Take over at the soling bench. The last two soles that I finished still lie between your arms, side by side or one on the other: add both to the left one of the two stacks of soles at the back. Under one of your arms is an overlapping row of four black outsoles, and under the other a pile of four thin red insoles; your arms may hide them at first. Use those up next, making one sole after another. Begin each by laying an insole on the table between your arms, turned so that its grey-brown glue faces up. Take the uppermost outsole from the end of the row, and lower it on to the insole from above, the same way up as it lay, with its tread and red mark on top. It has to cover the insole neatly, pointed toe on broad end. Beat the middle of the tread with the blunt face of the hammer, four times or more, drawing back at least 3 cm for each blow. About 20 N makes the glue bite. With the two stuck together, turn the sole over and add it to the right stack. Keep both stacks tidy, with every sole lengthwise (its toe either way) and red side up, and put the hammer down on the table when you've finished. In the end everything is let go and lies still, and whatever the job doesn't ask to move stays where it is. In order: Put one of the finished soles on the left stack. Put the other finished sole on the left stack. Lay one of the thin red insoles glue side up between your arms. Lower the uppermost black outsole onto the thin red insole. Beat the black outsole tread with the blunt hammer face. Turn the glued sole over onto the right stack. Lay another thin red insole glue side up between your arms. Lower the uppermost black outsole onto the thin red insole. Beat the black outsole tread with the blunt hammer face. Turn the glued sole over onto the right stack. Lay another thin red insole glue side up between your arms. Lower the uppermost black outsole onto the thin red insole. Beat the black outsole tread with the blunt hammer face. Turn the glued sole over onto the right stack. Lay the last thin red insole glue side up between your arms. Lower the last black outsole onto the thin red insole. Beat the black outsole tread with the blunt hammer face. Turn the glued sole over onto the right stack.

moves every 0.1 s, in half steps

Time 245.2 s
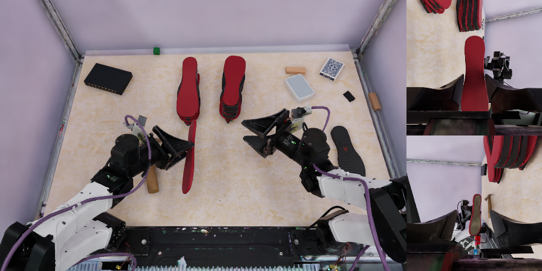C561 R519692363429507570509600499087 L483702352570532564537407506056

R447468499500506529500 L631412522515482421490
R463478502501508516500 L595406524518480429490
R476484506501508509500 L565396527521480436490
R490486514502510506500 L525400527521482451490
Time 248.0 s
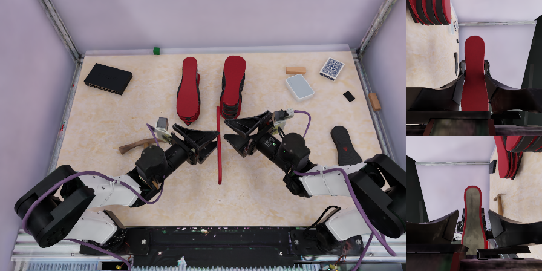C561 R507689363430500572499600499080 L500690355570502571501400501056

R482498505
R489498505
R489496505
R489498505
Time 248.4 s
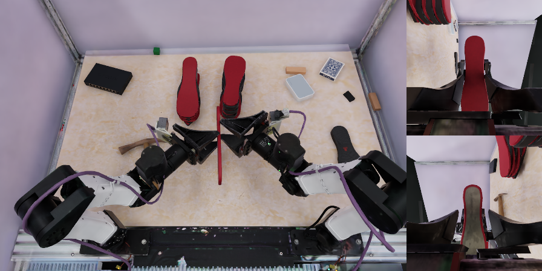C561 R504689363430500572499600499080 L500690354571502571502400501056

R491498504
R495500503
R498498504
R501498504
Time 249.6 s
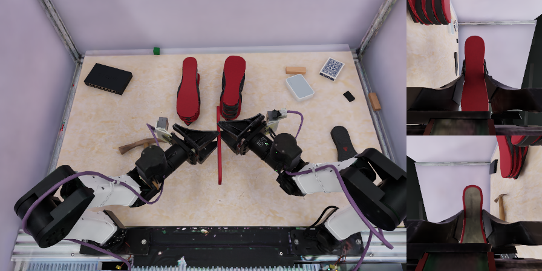C561 R503689364431500572499600499050 L500690354571501571502400501056

R502500499502500499481
L500502500500500500530
L500502500500500500530
L500502500500500500527
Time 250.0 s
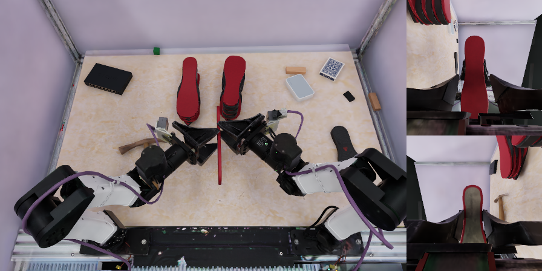C561 R503689364431500573500600500050 L500690354571501571502400501083

hold
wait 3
R504500499 L487502499
R511500498 L476502499
R521502499499500498490 L445504500499500503500
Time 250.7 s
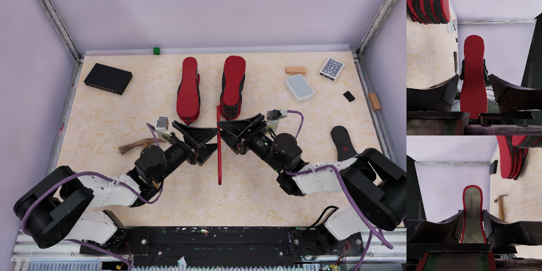C561 R503689364431500573500600500050 L499689355571500570501400500084

R530506495498500497490 L415510501497500507500
R535520499497500478490 L400536503487504528500
R532536501496500457490 L406564502477510549500
R520560501492498433490 L418592503464516569477
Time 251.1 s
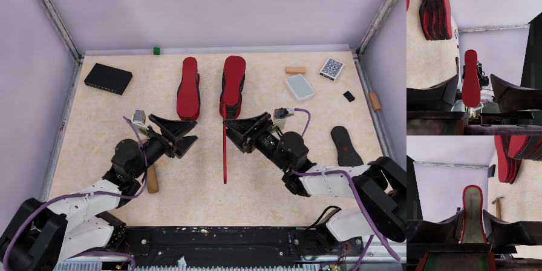C561 R507689364433503574507600503050 L483685359568503573508400497081

R512578504489498417490 L429608505455520582477
R508588509488500408490 L430616503451524589483
R512600507487500399490 L425626494446524593500
R519610504485502396490 L417630490444522594500
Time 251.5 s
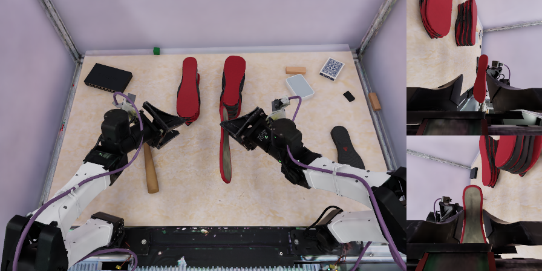C561 R507693367437523574538592503050 L474691365564534569540409507062

R524610501486504394490 L411626484446522593500
R532610501486506394490 L405616483447520591500
R539612501487506392490 L396606484451518594500
R543604500487506392490 L391598487454514594500
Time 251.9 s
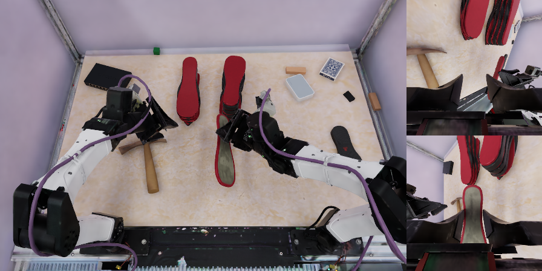C561 R507706368457553573578563501050 L462704369545573552577439518062

R547594503490508392490 L384592487455514596500
R549586502493508397490 L381588489457512595500
R553584501494508399490 L380582488458512594500
R554584498494508418490 L400582482465510578500
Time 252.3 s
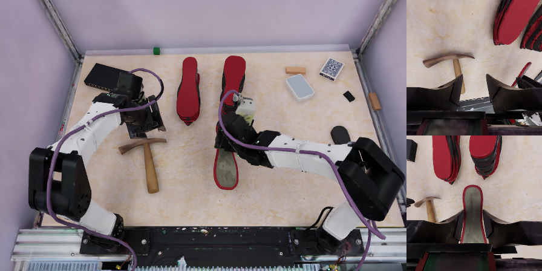C561 R508717369483567572597525500050 L449714373514592537595477520062

R553584497495508434490 L418580477471506562500
R547578496498506456490 L442568473478504540500
R538568497499506469490 L462554475484502527500
R528554496500504481490 L474538474489502517500
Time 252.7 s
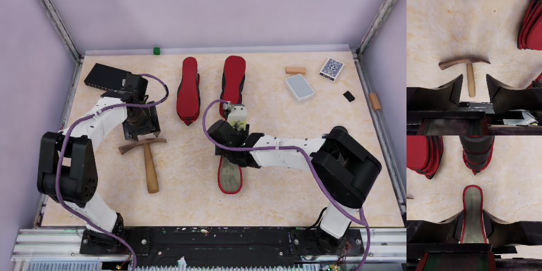C561 R511728370496570571600507499050 L442722374500595531598494519062

R524548494500504486490 L481532474490500514500
R522542493500502488490 L483530470489500512500
R522538493500502488490 L483528470488500510500
R522534493498502489490 L484528468488500510500
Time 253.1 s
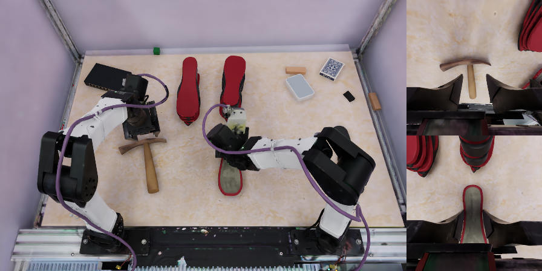C561 R511732370497569572600506499050 L442722374499595532598495518062

R522530493498504489490 L485528467486500511500
R523524492498504489490 L486524468487498509500
R523522492497504488490 L490514478490500507500
R524520489497504488490 L492506484493498504500
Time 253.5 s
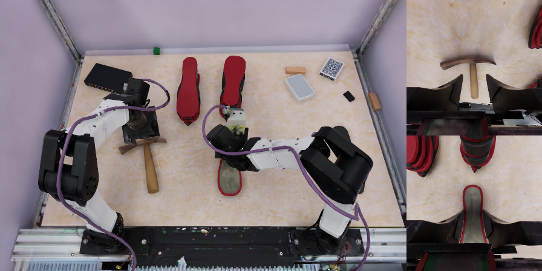C561 R511733370496569572600506499050 L441725371495596528598500518062

R526520488497504488490 L495502489
R527520490497504488490 L498500494
R524518489497504488490
R518514491496502491490
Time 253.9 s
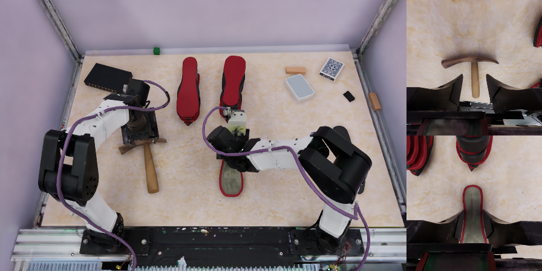C561 R513735370499569572600503498050 L440725370494596526598501518062

R513510491497502492490
R510504493
R506504494
R502502496
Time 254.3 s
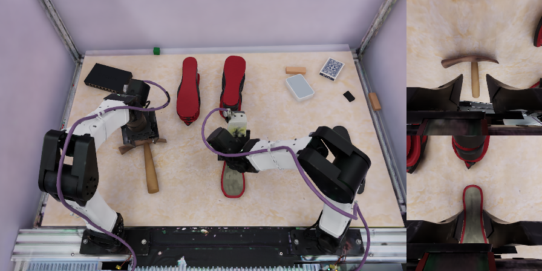C561 R514735369502570572600501497050 L440725370494596526598501518062

hold
hold
hold
hold
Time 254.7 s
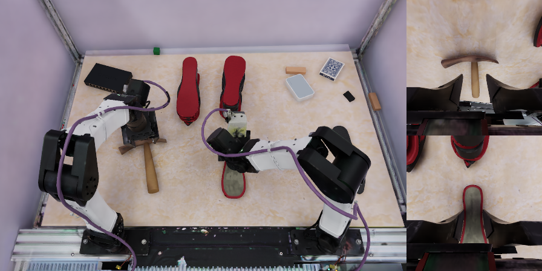C561 R514735369502570571600500497050 L440725370494596526598501519062

R498498501499500503530
R498498501499500503530
R498498501499500503526
hold
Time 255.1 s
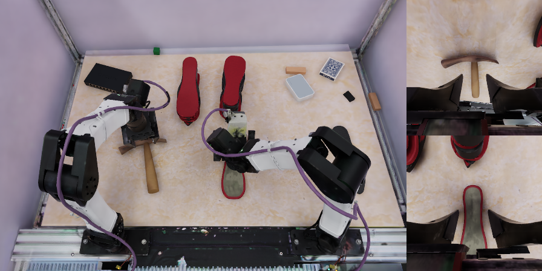C561 R514735369502570571600500497078 L440725370494596526598501519062

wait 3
R498488501
R497476499
R500444500
R501414502
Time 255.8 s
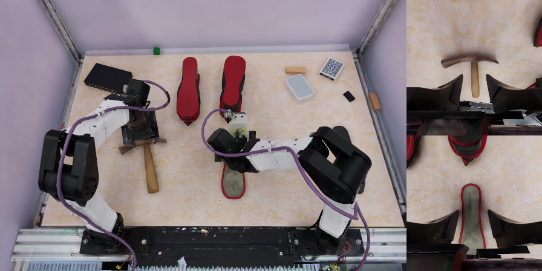C561 R516735367504571570600498497078 L440725370494596526598501519062

R524396508503498505500
R547398510504496507500
R604432506501492502500
R648468504498490497500
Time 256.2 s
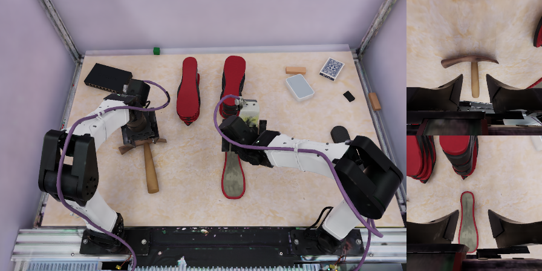C561 R524720369501569573600503496078 L440725370494596526598501519062

R673496497495486492500
R662494504498482497500
R647484509503476501500
R640480514506472501500
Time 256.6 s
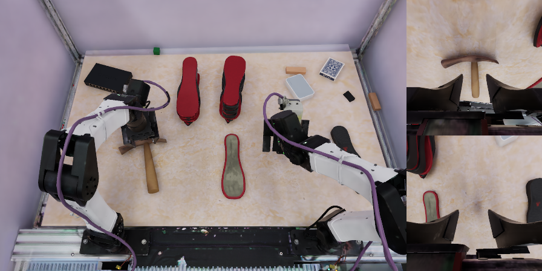C561 R556721368505572569600500493078 L440725370494596526598501519062

R639482515506470501500
R637484516506468501500
R636486514507464500500
R634486515507462500500
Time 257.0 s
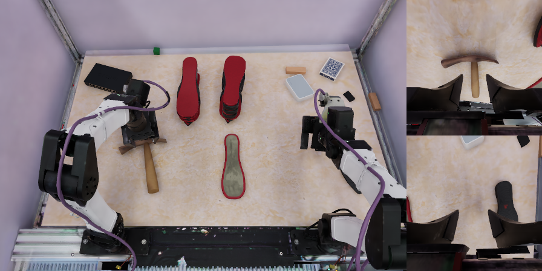C561 R584720368505573568600500493078 L440725370494596526598501519062

R630486516509460499500
R627484520509458499500
R594494527512460500500
R562506529514464500500
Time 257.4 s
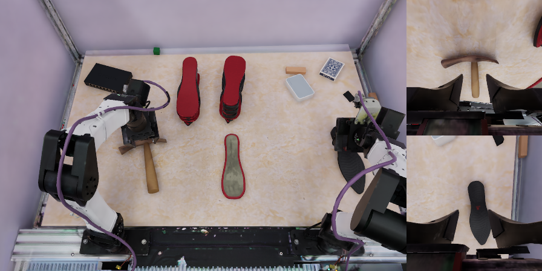C561 R607723367500574567600501498078 L440725370494596526598501519062

R515516526514468500500
R497514528516474499500
R497498528517480496500
R498494523515486497500
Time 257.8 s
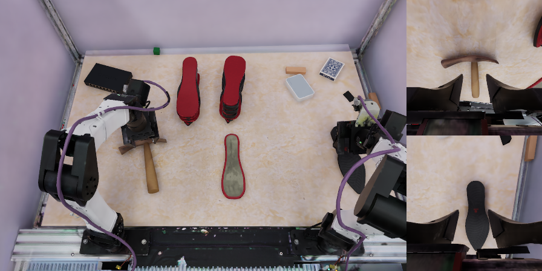C561 R607727369494574567600502507078 L440725370494596526598501519062

R499492520513488498500
R498492516512490500500
R497494514510490501500
R496494512510492501500
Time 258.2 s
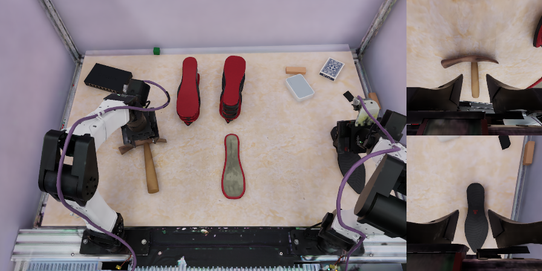C561 R607726370493572569600501509078 L440725370494596526598501519062

R498496511508494502500
R498496508506496501500
R501496504
hold
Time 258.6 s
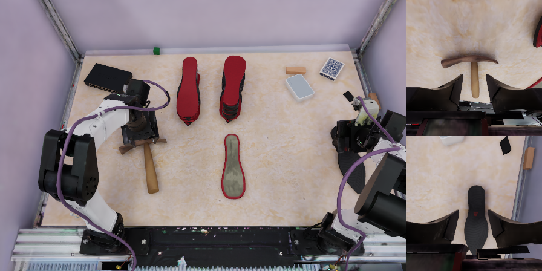C561 R607726371491570571599501512078 L440725370494596526598501519062

hold
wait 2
R509498503503504501500
R516496506503506501500
R516510506503506501500
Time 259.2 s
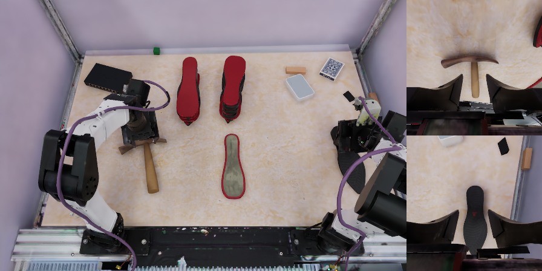C561 R608726371491569572599501511078 L440725370494596526598501519062

R509526506
R503524505
R500528500
R498522501
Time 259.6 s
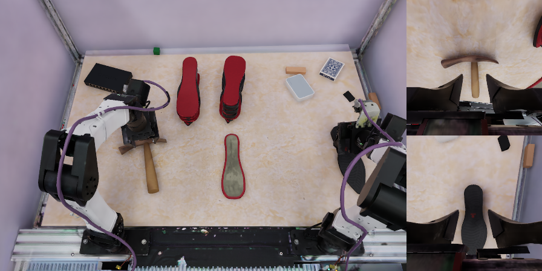C561 R609730372492569572599501510078 L440725370494596526598501519062

R499522503
R498524501
R498520501
R498518501
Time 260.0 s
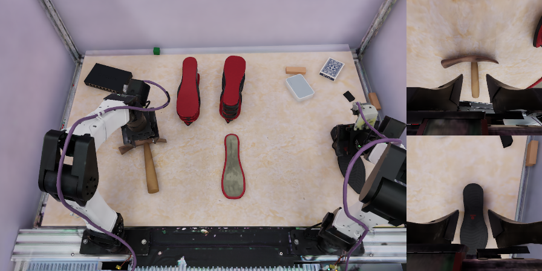C561 R609733372492569572599501510078 L440725370494596526598501519062

R498518501
R498516501
R497514499
R497510499
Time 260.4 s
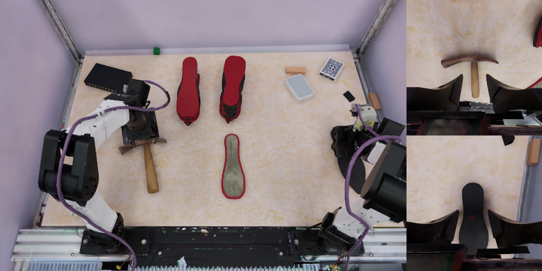C561 R609735372492569572599500510078 L440725370494596526598501519062

R497506499
R496506498
R496506498
R495506496
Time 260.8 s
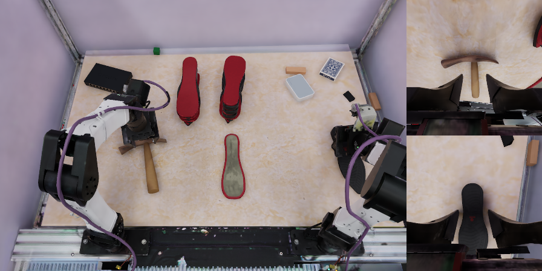C561 R609735372493568573599500510078 L440725370494596526598501519062

R496506498
R496504498
hold
hold
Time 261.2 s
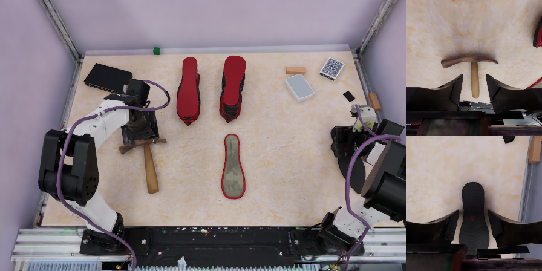C561 R609735372492569572600501509078 L440725370494596526598501519062

hold
hold
R500500500500500500460
R500500500500500500460
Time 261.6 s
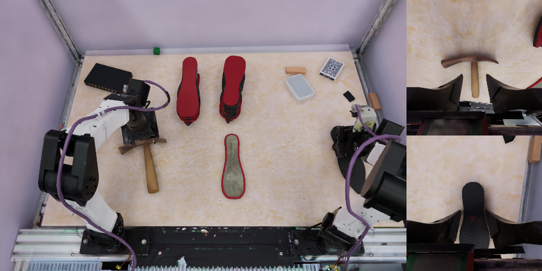C561 R609735372492569572600501509063 L440725370494596526598501519062

R500500500500500500463
R500500500500500500472
R500500500500500500472
R500500500500500500472
R500486500
R500474500
R498440501
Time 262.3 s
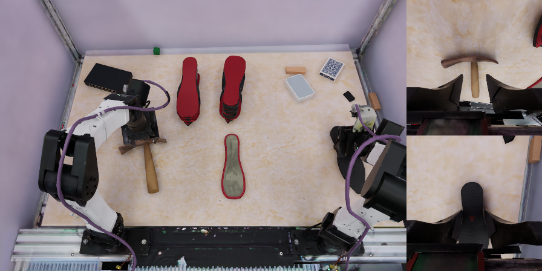C561 R609735372492569572600501509059 L440725370494596526598501519062

R496406501
R476388506
R453386509503502498490
R402426499500506500490
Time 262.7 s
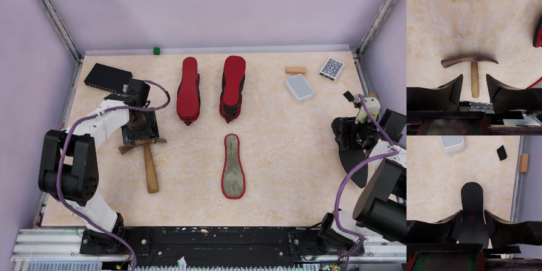C561 R606723372492567574600501510059 L440725370494596526598501519062

R366462489494510502490
R350482486492514503490
R351498480491520501490
R362500482493528500490
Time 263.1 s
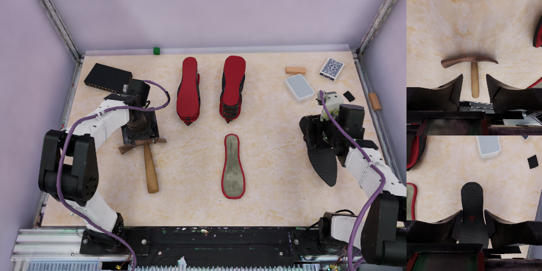C561 R575718371486569571599502517059 L440725370494596526598501519062

R368498488496532498490
R371492493501536497490
R376488500502538496490
R375480510505538497490
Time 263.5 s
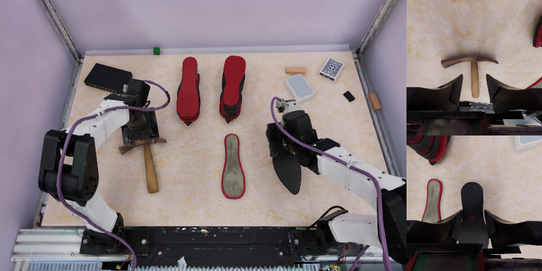C561 R548722366488574566599502515059 L440725370494596526598501519062

R369466523511538498490
R366462525513538498490
R364466522512536500490
R389482517511534498490
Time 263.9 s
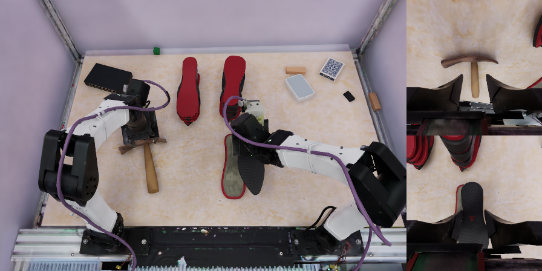C561 R521721366492574567600502509059 L440725370494596526598501519062

R415496517511530498490
R468508516511526495490
R499514517511522495490
R516498521511518495490
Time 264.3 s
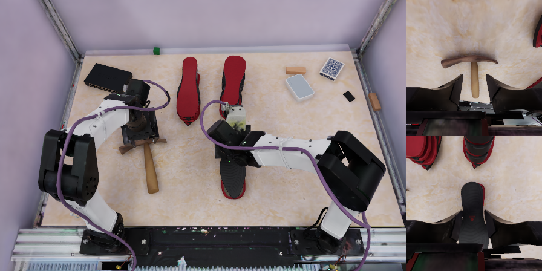C561 R512726366497574567600502502059 L440725370494596526598501519062

R516486521514514496490
R513484520512510497490
R513484520511510495490
R515486519511510495490
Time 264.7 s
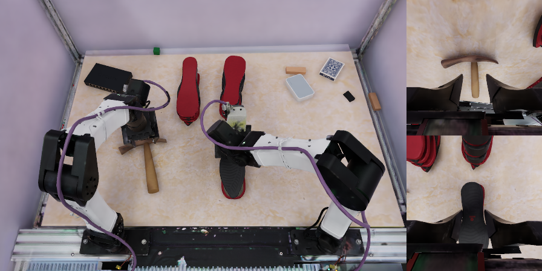C561 R512726366498574568600503500059 L440725370494596526598501519062

R514486517511508495490
R513486516511508495490
R509488513508506497490
R507490510505504497490
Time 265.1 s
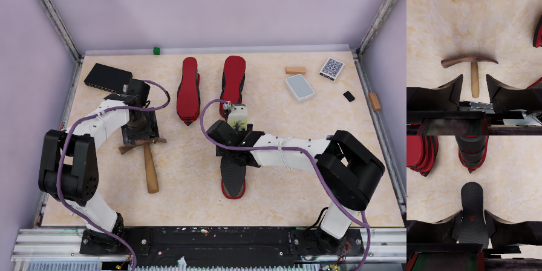C561 R514725367501571570600501498059 L440725370494596526598501519062

R502494506
R501494504
R497496502
R497496502
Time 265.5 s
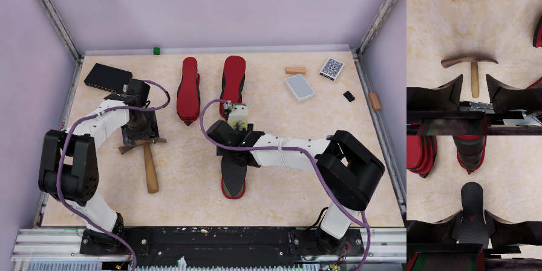C561 R514724368503570571600500497059 L440725370494596526598501519062

R497496502
R497496502
hold
hold
hold
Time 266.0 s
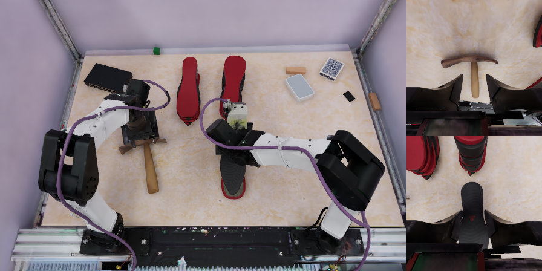C561 R514723368502570572600501497059 L440725370494596526598501519062

R502504496
R502504496
R501504497
R501504497
R502504496
R501502497
hold
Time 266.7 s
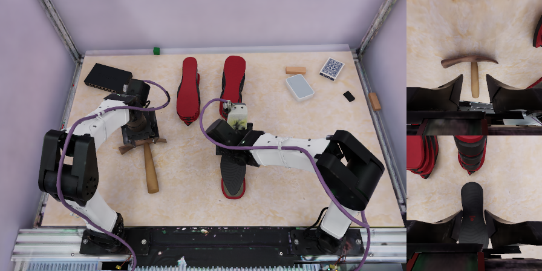C561 R514724368502570571600500497059 L440725370494596526598501519062

hold
R500520500 L500516500500500500484
R503538501 L500528500500500500484
R503540501 L500530500499500498489
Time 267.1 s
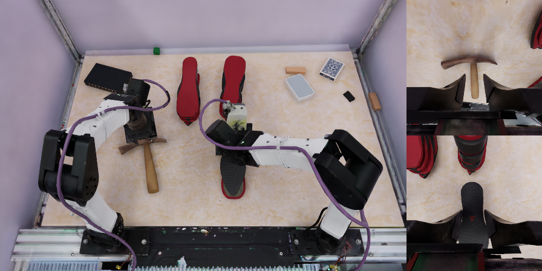C561 R514726368503570571600499497059 L440725372494596529598500519046

R504542499498500501490 L498544494
R503534501 L496556486494498502500
R500530500 L494564480491498501500
R502526499 L494556480491498501500
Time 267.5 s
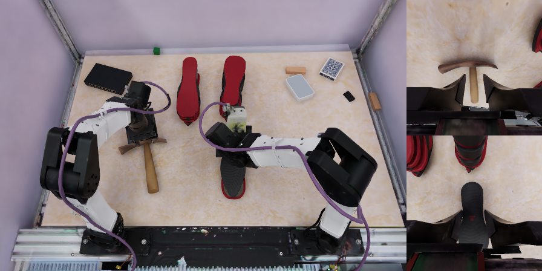C561 R514729369504571571600499496059 L441729372495595529598500519046

R502524496 L495548484494498502500
R501520497 L496544486494496502500
R502520499498500504490 L494544483494496502500
R502520496 L494542480491496501500
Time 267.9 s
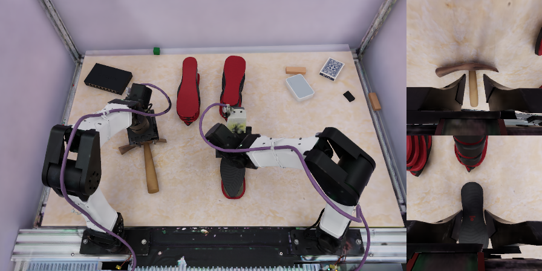C561 R514730369503571571600499496059 L441732373495595530598499519046

R504518495 L493540478491498501500
R503516493 L494540480491498501500
R501516494 L493540478491498501500
R501516494 L492538477491498501500
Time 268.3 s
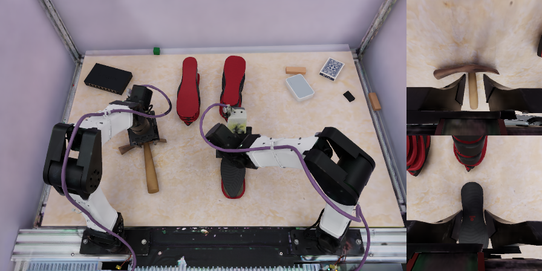C561 R514731369503571570600499496059 L441734373495595530598499520046

R502514496 L492534477491498501500
R501508497 L492530477492498503500
L492528477491498501500
L492528477489498502500
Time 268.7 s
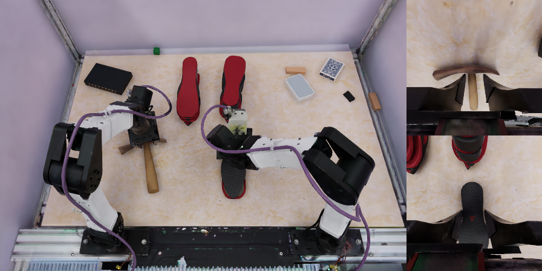C561 R514732368503571570600500496059 L441735373495595531598499520046

L491528475489498502500
L495524477491498501500
L496516483494498502500
L499504496
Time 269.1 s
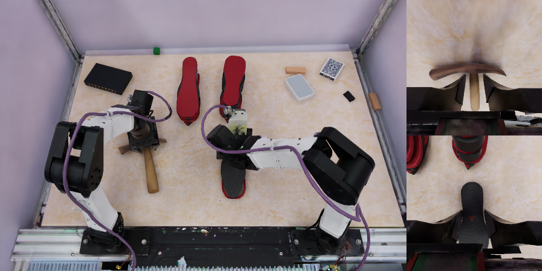C561 R514733368502571570600500496059 L440738370494596526598501520046

hold
hold
R502500499500500500530 L499498503500500500460
R502500499500500500530 L499498503500500500460
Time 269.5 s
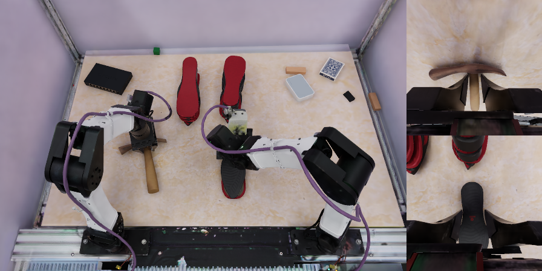C561 R514733368502571570600500496060 L440738370494596526598501520033

R502500499500500500527 L499498503500500500468
L501498502500500500479
L501498502500500500479
L501498502500500500479
hold
R500486500 L498486501
R500476500 L498474501
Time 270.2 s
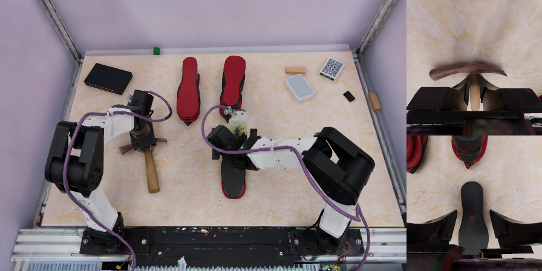C561 R514733368502571570600500496087 L440738370494596526598500520023

R501448502 L500438500
R503420501 L502404503
R520404494 L502368511
R538400485 L503344515511500498490
